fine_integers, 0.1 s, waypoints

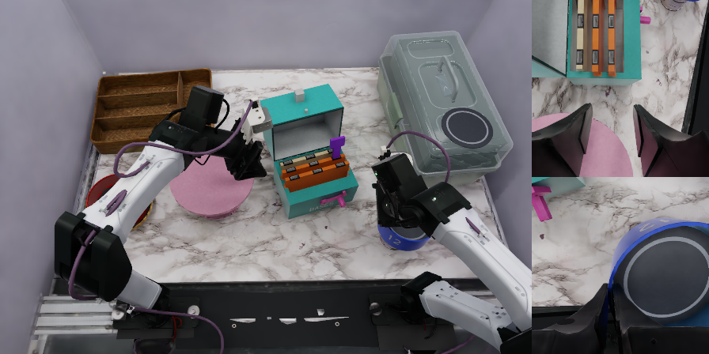R 189 -234 138, 49 -3 -87, 2 -100 4, 4. L 289 53 218, 14 -83 -54, -95 -27 17, 41. Camera -156 38 956, 48 0 -88, -1 -100 -1
18875,-23366,13787,30016,550,7905,369,28910,5285,21752,18832,-12845,8596,4080

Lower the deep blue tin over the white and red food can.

18846,-23268,13720,30005,764,7908,0,28877,5281,21820,18826,-12808,8718,4200
